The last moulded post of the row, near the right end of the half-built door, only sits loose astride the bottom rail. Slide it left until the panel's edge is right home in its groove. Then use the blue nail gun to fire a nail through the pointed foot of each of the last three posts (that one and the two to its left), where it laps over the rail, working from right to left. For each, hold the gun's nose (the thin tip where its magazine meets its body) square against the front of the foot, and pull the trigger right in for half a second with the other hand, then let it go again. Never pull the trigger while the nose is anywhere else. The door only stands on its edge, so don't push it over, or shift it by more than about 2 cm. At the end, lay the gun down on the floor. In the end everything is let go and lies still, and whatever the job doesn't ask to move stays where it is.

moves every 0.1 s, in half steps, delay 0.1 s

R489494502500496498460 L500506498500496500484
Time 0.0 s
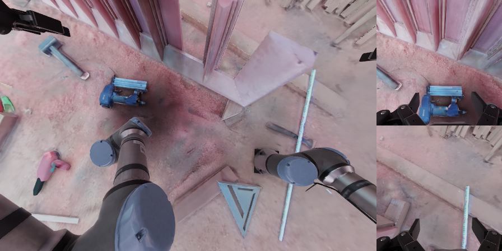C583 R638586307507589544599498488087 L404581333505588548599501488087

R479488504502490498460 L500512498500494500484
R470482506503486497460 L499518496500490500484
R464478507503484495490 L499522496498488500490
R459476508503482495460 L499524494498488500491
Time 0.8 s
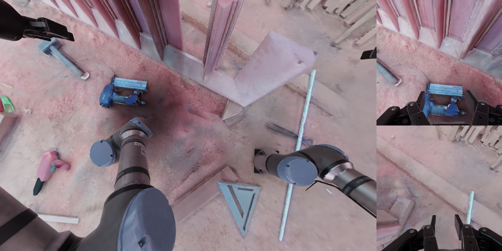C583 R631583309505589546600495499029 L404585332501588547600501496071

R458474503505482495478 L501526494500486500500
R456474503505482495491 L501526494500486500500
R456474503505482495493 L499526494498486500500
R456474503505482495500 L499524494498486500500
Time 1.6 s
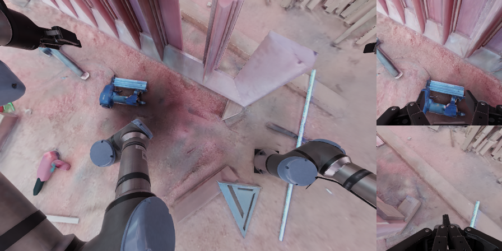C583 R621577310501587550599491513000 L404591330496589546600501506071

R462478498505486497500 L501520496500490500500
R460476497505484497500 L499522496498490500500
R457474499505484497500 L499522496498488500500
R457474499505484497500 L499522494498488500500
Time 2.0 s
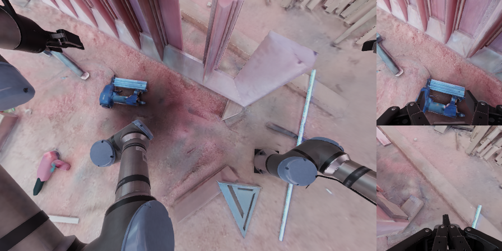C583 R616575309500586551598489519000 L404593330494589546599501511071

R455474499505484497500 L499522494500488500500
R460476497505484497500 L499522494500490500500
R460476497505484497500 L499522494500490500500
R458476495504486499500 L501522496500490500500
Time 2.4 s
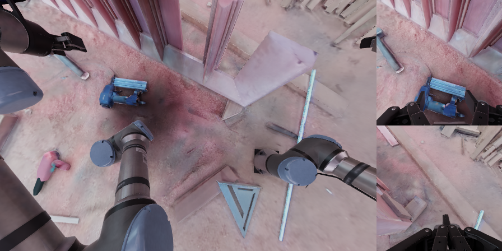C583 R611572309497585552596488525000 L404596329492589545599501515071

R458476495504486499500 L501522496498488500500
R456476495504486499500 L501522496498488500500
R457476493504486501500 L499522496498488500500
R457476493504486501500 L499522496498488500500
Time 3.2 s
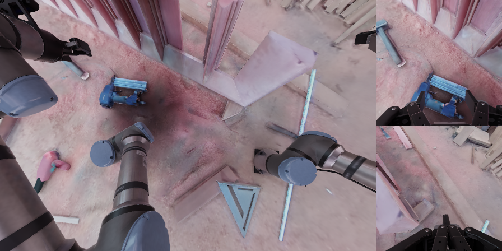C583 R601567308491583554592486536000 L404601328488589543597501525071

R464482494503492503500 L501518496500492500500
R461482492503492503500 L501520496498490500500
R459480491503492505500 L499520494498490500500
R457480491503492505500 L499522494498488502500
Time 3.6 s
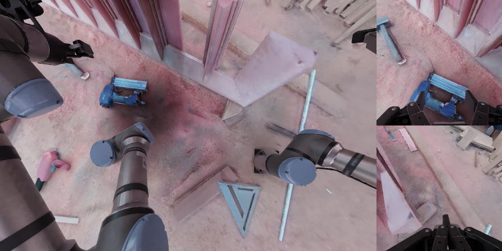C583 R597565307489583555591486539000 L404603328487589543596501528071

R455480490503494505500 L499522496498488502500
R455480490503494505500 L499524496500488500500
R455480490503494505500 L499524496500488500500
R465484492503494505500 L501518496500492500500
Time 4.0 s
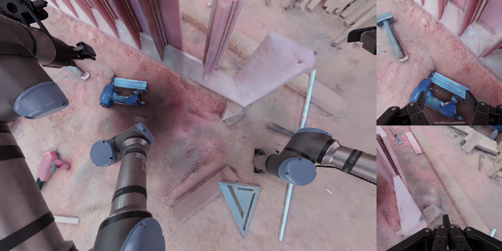C583 R591563306486582556590487542000 L404606327484590541594501533071

R465486492501496506500 L501518496500492500500
R463488490500498508500 L501518496500492500500
R459488489500500510500 L499518496498490500500
R455488488500502510500 L499520496498490500500
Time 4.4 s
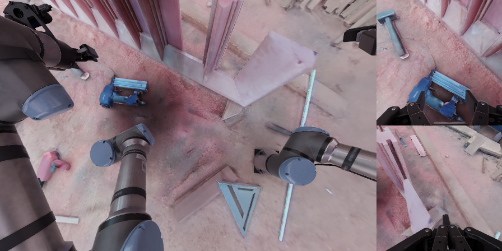C583 R586561305483581556589489543000 L404608326483590541593501536071

R453488490500502510500 L499522496498488500500
R453488490500502510500 L499524496498488500500
R453488490499502512500 L499524494498488500500
R453488490499504512500 L499524494500488500500
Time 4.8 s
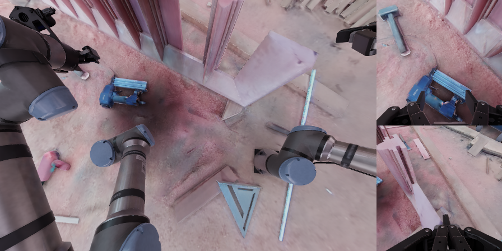C583 R581560304479580556590493543000 L403611326481590539591501540071

R463490492498502510500 L501518496500492500500
R463494492498506510500 L501520496500490500500
R461496492496508511500 L501522496500490500500
R457498493495510513500 L499526494498488500500
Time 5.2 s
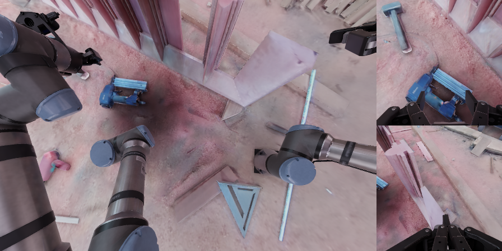C583 R576559303477580556591498542000 L404613325480590538590501544071

R455500492495512515500 L499528494498486500500
R453502492495514515500 L499530494498486500500
R451502491494514517500 L499530494498486500500
R462502494495512513500 L499524496498488500500
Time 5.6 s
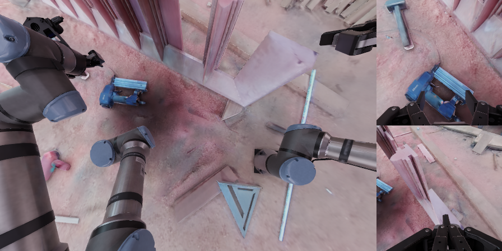C583 R571559302475579555593504537000 L403616324478590537587501549071

R462506494495514513500 L499526494498488502500
R462510496493516513500 L499528494498486502500
R458512495493518515500 L500532492498484502500
R456514497493520515500 L500536492498482500500
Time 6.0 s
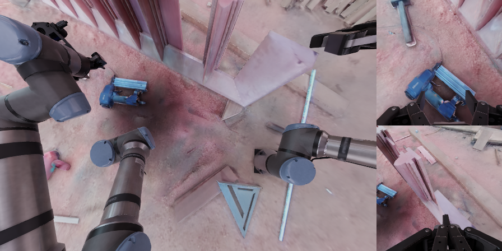C583 R566559301473579555594510532000 L403619324476591535584502554071

R458514495493520515500 L500534492498482500500
R458518497493520515500 L500536492498482500500
R460520497491522514500 L500538492498482500500
R459524499491524514500 L500540492498480500500
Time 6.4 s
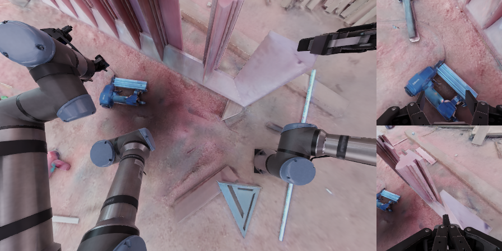C583 R561561300473579554596517523000 L403623323473591532580502560071

R457524499491524514500 L500540490498480500500
R463522500493522513500 L502536492498482500500
R465524503493522513500 L502534492498482500500
R465528503494522511500 L500534492498482500500
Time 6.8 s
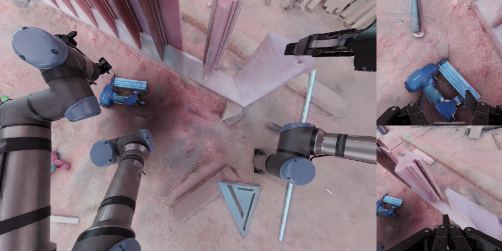C583 R556564300473580554596523513000 L403628322471591529575503566071

R464530505494524511500 L500536492498482500500
R464532505494524511500 L500538492498482500500
R466532505494524511500 L500536492500482500500
R468534505496524509500 L500536492500484500500
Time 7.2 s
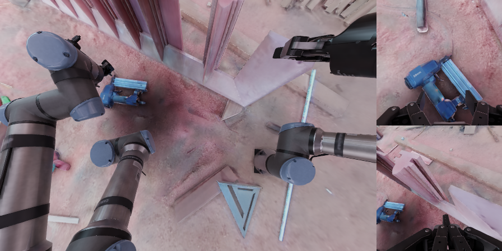C583 R552567301475580554596528503000 L403632321469591526570503571071

R470536506496524509500 L500534492500484502500
R470536506496524507500 L500534492498484502500
R472538508498524508500 L500532492498484502500
R472538508499522506500 L500532492498484500500
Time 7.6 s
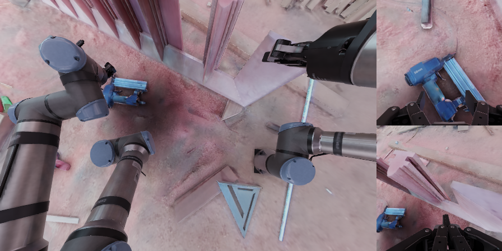C583 R548571301477580555595532493000 L403636320467591524565504576071

R474536509499520506500 L499530494498484500500
R476538509499520504500 L499528494498486500500
R478540509501518504500 L501528494498486500500
R478542509502518502500 L501526494498488500500
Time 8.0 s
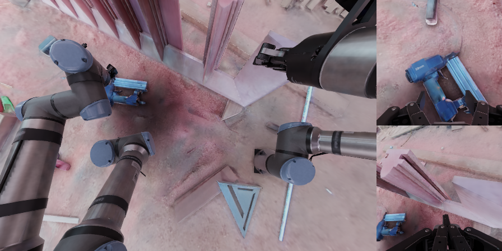C583 R545576302480580557593534485000 L403640319466592521560504580071

R479542510502518502500 L501526494498488500500
R479544512502518500500 L499526494500488500500
R479544512504518501500 L499526494500488500500
R479544512504518501500 L499526494500488500500
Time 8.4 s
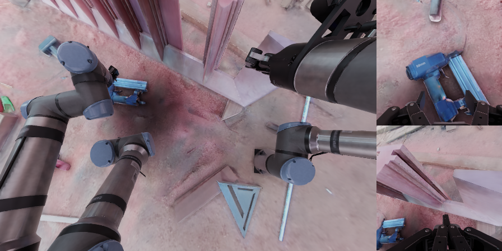C583 R543581304484579559591535478000 L404643318465592519556505583071

R481536510504516501500 L499522494500490500500
R483536511504514499500 L501520494498490500500
R485538511507512497500 L501520494498490500500
R485540511507512495500 L501522496498488500500
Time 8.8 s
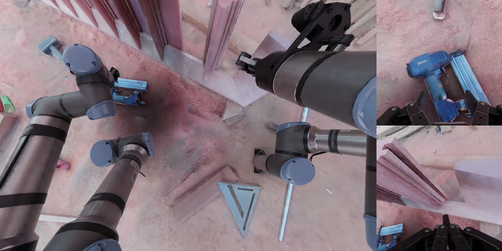C583 R541586305488578561589535472000 L403645317464592517552505585071

R487544512509512496500 L501522496498488500500
R487544514509512496500 L499522496498488500500
R487546514509512496500 L499522494500488500500
R485546513510510494500 L499524494500488500500
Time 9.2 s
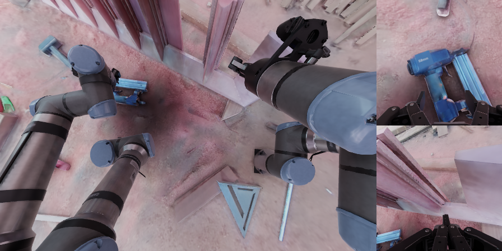C583 R539590306492577563589535470000 L404647317464592515548505588071

R485546513510510494500 L499524494500488502500
R490536510507508495500 L501518496500492502500
R490534510510506494500 L501520496498490500500
R492536510512504492500 L501522494498490500500
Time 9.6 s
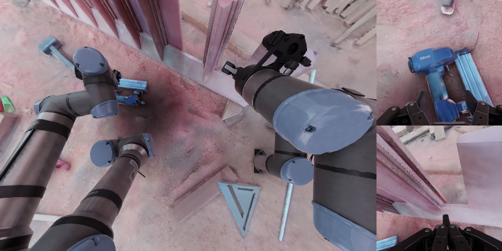C583 R537596308497574567588534467000 L404650316463592513543505590071

R491538512515504489500 L499524494498488500500
R489542514515504487500 L499526494498488500500
R489544514515504487500 L499528494498486500500
R489544514515504487500 L499528494498486500500
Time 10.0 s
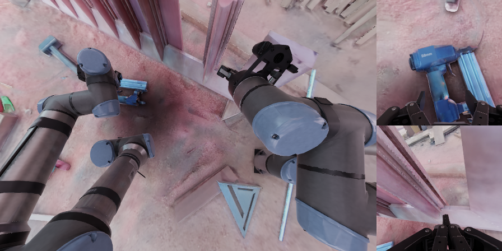C583 R536600309501571571589532467000 L404653316462592510539506592071

R492538510515502489500 L501524494500488500500
R492536510515500489500 L501526494500488500500
R492532510515498487500 L502526492500488500500
R492532510515498487500 L500528492498486500500
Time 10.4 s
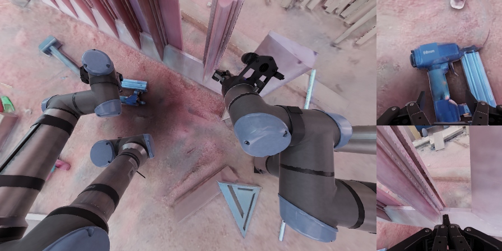C583 R535605311505567574590529468000 L404656315462592508535506594071

R492530509515498487500 L500528492498486500500
R492528509515498487500 L499526494498486500500
R494526507513498488500 L499524494498488502500
R494522507512498490500 L499522494498490502500
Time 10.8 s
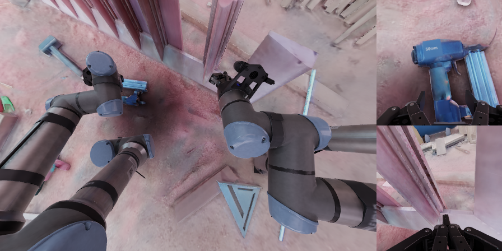C583 R534609312508561579592526470000 L404659314462592505529507596071

R495518505510498492500 L501518496500492500500
R495516505510496492500 L501518496500492500500
R495514503508496491500 L501516496500492500500
R495514503508496491500 L501516496500492500500
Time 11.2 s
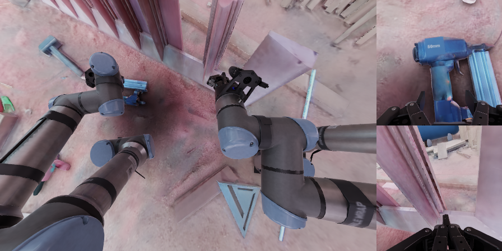C583 R534611313510557582593524472000 L404661313461592503525507597071

R495512503508496493500 L501516496498492500500
R495512503508498493500 L501514496498492500500
R495510503508498493500 L501514496498494500500
R496510501508498493500 L500512498
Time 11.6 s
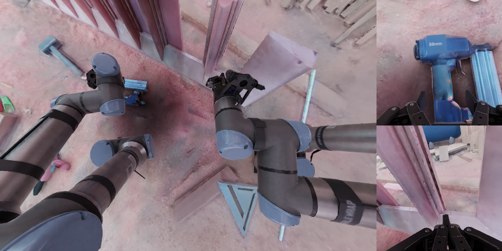C583 R533613313510554583594522475000 L404663313461592502522508597071

R498508502505498495500 L498510498500494500500
R498508502505498495500 L498510498
R498508502505498495500 L498510498
R498506502505498495500 L498510498500496500500
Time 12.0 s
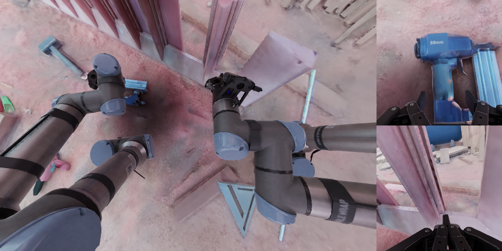C583 R533614313511552585595520476000 L404665313461592501520508598071

R498506502505498497500 L500510498
R498506502505498497500 L500510498500496500500
R498506502505498497500 L500508498500494500500
R496506501505498497500 L500508498
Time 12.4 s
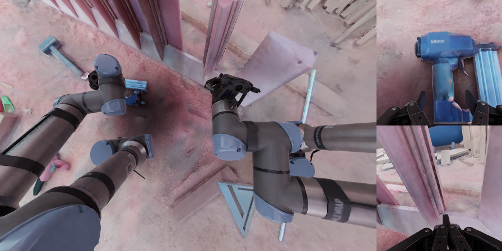C583 R533614313511550586595519477000 L404665312462592500519508598071

R496506501505498495500 L500508498
R496508501505498495500 L500508498498496500500
R498506502 L498508498
R500506502 L498506498
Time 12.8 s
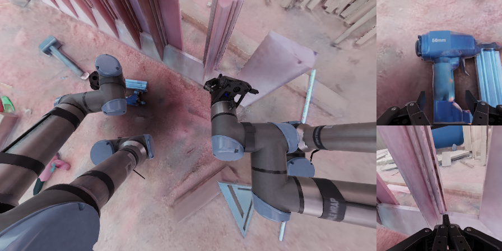C583 R532615313511548587596518478000 L404667312462592499516508598071

R500504500 L500504498
hold
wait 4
R504506511
R508510520500502498500
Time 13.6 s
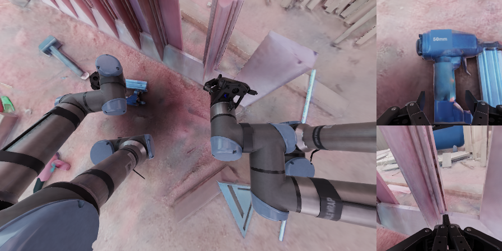C583 R532616313511547588596517479000 L404667312462592498516509598071

R512516529498504498500
R515520536
R516522538498506498500
R518522541498506498500
